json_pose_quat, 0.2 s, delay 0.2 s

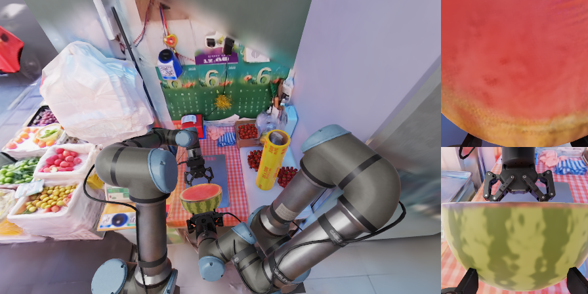R 234 -1 290, 81 10 -58, 13 -99 1, 88. L 387 17 214, -77 -10 -62, -12 99 -2, 88. Camera -104 -66 1166, 62 -3 -78, -8 -100 -2
{"right": {"position": [0.234, -0.001, 0.290], "rotation": [0.026, -0.887, -0.058, -0.457], "gripper": 0.088}, "left": {"position": [0.387, 0.017, 0.214], "rotation": [0.432, 0.051, -0.900, 0.033], "gripper": 0.088}}

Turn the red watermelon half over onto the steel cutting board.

{"right": {"position": [0.220, -0.011, 0.286], "rotation": [0.003, -0.888, 0.001, -0.460]}, "left": {"position": [0.367, -0.013, 0.202], "rotation": [0.437, -0.006, -0.899, 0.000], "gripper": 0.087}}
